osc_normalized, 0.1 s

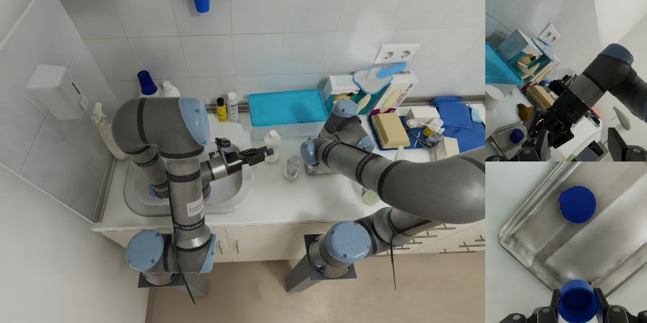R 373 -306 62, -5 12 -99, -69 -72 -5, 35. L 326 -91 230, 34 -94 0, -67 -24 70, 60. Camera -195 12 1015, 52 -1 -85, -4 -100 -1

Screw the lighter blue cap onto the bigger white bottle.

[-0.002, 0.019, 0.028, 0.057, 0.016, 0.014, 1.00, 0.006, -0.006, 0.000, 0.000, 0.000, 0.000, -0.37]
